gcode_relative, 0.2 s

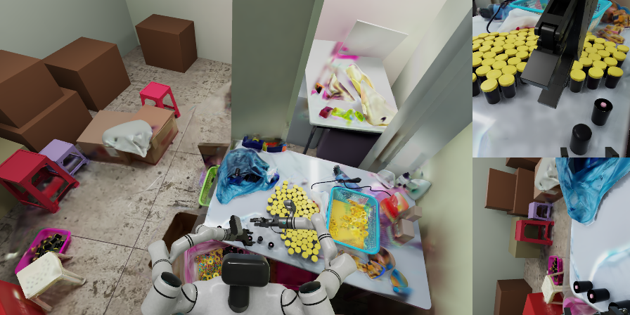R 393 -81 168, 16 87 -47, 1 -47 -88, 49. L 347 -70 70, 19 -74 -65, -97 -25 -1, 49. Camera -114 29 1328, 63 1 -78, 5 -100 3

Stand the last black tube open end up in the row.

T1 G91 G1 X0.0 Y0.0 Z0.0 A0.0 B0.0 C0.0 S50.5
T2 G91 G1 X2.2 Y-15.4 Z-11.6 A-0.2 B0.2 C0.0 S50.2
